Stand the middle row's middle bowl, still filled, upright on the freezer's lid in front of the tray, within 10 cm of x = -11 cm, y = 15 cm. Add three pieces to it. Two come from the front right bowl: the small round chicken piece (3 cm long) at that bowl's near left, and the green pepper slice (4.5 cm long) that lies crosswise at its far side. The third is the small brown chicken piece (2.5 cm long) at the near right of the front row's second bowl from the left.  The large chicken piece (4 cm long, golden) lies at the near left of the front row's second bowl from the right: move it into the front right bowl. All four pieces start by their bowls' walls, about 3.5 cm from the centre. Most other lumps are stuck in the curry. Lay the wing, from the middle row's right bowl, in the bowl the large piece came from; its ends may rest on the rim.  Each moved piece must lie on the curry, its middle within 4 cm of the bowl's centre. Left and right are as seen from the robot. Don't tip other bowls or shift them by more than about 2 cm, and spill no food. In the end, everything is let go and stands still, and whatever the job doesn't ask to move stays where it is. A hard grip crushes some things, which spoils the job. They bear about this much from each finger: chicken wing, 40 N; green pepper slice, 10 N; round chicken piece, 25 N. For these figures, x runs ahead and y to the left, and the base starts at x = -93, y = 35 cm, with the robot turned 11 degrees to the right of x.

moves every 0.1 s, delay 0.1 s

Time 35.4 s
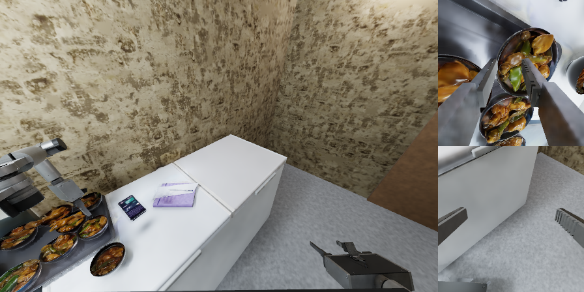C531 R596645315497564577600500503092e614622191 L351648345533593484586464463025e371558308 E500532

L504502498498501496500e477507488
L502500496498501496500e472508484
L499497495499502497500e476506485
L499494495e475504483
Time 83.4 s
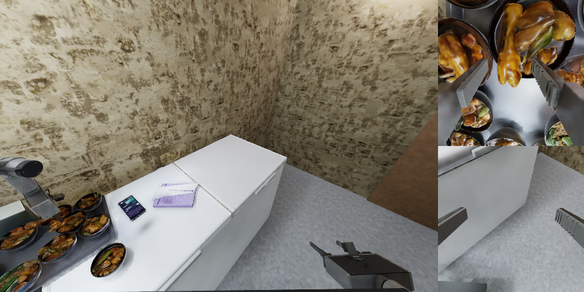C531 R597648316498564577600500503092e615625193 L326649344488599508583515446045e342536277 E500532

hold
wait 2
L499507499
L497514499
L497516499
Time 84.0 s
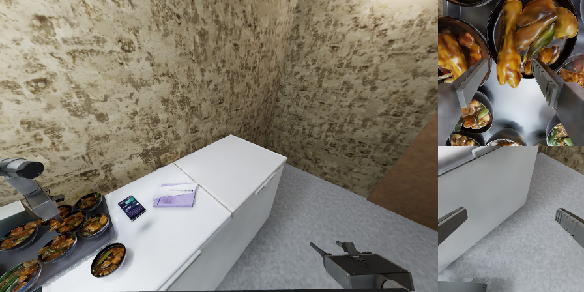C531 R597648316498564577600500503092e615625193 L325651343488599508583514446045e342537278 E500532

L497517499
L498513499
L499508499
L499504500500499500493
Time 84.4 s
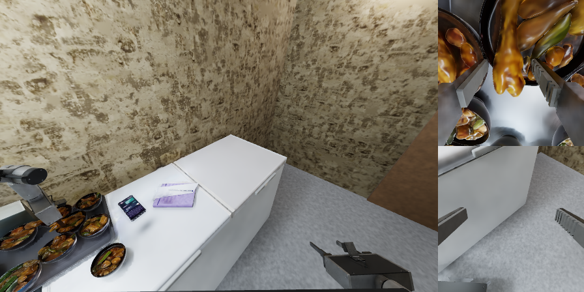C531 R597648316498564577600500503092e615625193 L324657343488599507583514446045e342540280 E500532

L500501500500499500493
L500500500500500500486
L500500500500500500486
L500500500500500500486
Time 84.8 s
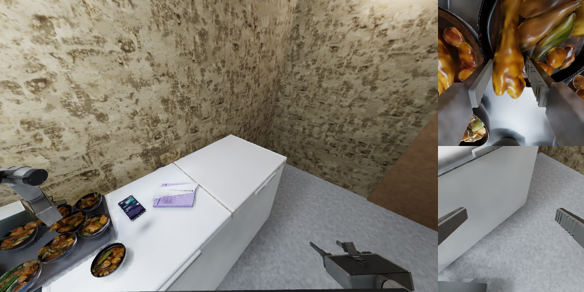C531 R597648316498564577600500503092e615625193 L324658343488599507583514446033e342541280 E500532

L500499501500500500486
L500499500500500500493
L500500500500500500493
L500500500500500500493
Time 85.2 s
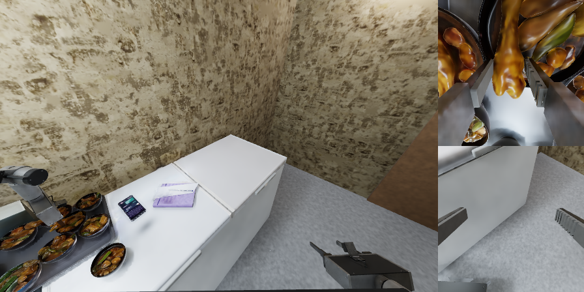C531 R597648316498564577600500503092e615625193 L324658343488599507583514446032e342541280 E500532

hold
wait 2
L500496500
L500493500
L500486500
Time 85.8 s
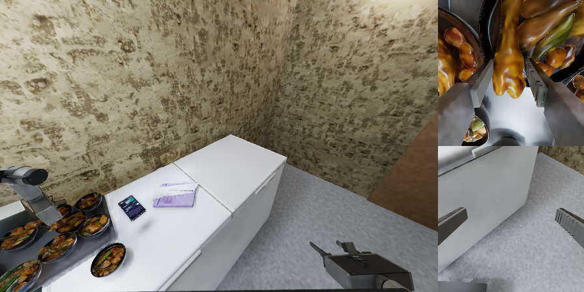C531 R597648316498564577600500503092e615625193 L324657343488599508583514446032e342540280 E500532

L500481500
L510484488501498500490
L519488474500496500490
L525492467500496500490
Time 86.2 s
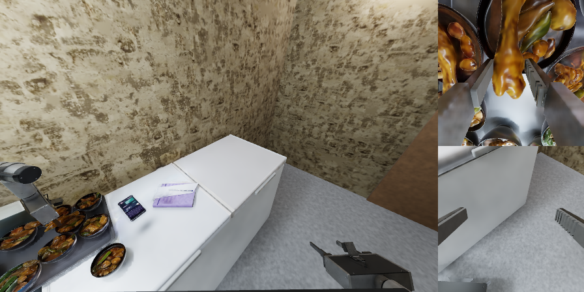C531 R597648317498564577600500503092e615625193 L327651338487599506584514448032e341535275 E500532

L528495463501495500490
L528497464501496500490
L527497466501496500490
L517505478501497500490e501491492
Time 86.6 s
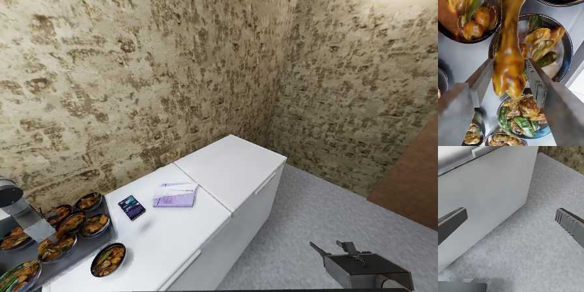C531 R597648316498564577600500503092e615625193 L339650321487599505588514455032e340527267 E500532

L508514490e496506499
L503514496
L501510499
L500505500
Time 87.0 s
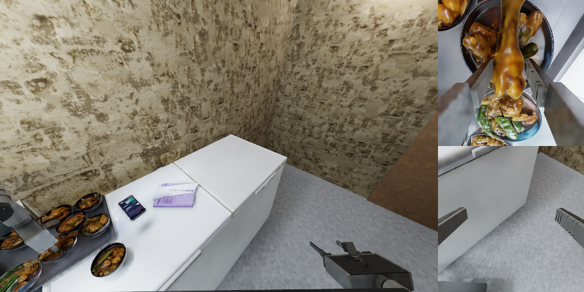C531 R597648317498564577600500503092e615625193 L342654317487599506589515456032e340526266 E500532

hold
hold
hold
hold
L500500499500500500515
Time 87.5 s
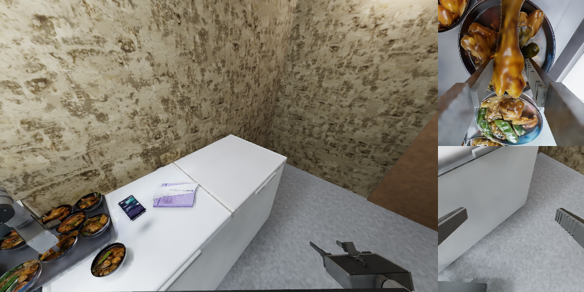C531 R597648316498564577600500503092e615625193 L342655318487599507589515456032e340526266 E500532

L501500500500500500515
L500499501500500500508
L500499500
hold
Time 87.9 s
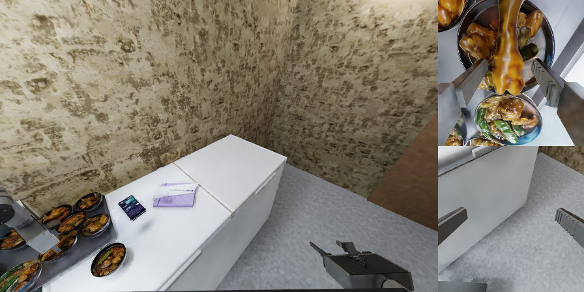C531 R597648316498564577600500503092e615625193 L342655318487599506589515457046e340526266 E500532

hold
L500495500
L500490500
L500478500
L500468500
L500464501
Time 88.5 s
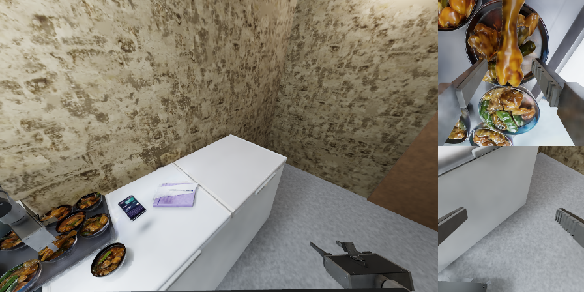C531 R597648316498564577600500503092e615625193 L342649317487599506589514457046e341523263 E500532

L500465501
L500475501
L500484501
L500492501e498500495
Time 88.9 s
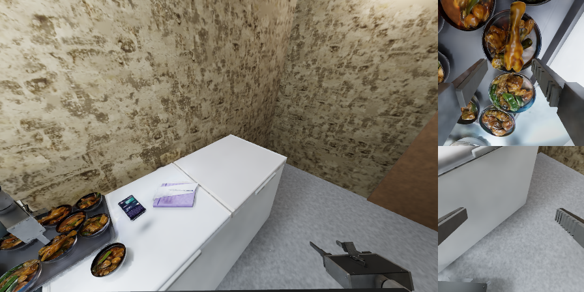C531 R597648316498564577600500503092e615625193 L343637317487599506589514457046e342517258 E500532

L500498500e497503497
hold
hold
hold
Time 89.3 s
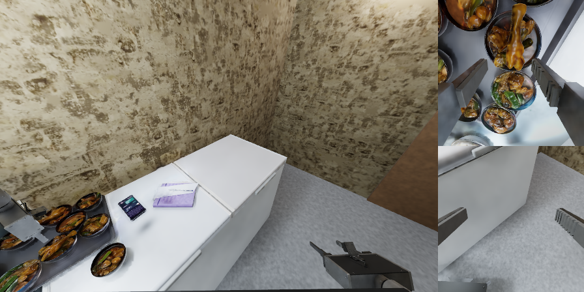C531 R597648317498564577600500503092e615625193 L342636317487599506589515456046e342517257 E500532

hold
hold
hold
hold
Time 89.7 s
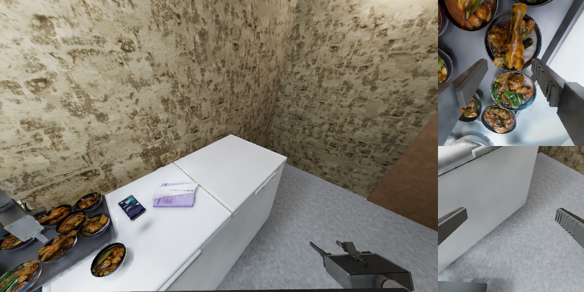C531 R597648317498564577600500503092e615625193 L342636317487599506589515457046e342517257 E500532

hold
hold
hold
hold
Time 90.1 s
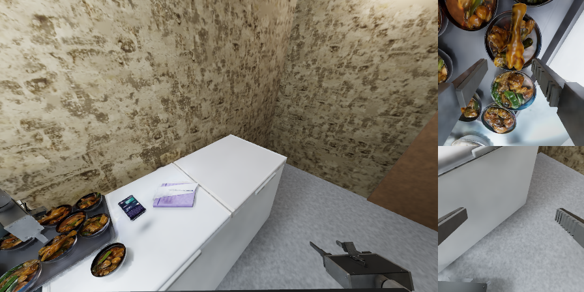C531 R597648317498564577600500503092e615625193 L342636317487599506589515457046e342517257 E500532

hold
hold
hold
hold
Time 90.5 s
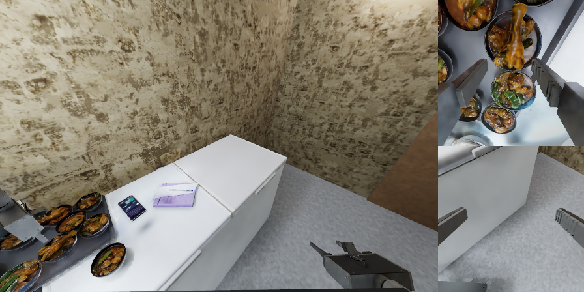C531 R597648317498564577600500503092e615625193 L342636317487599506589515457046e342517257 E500532

done
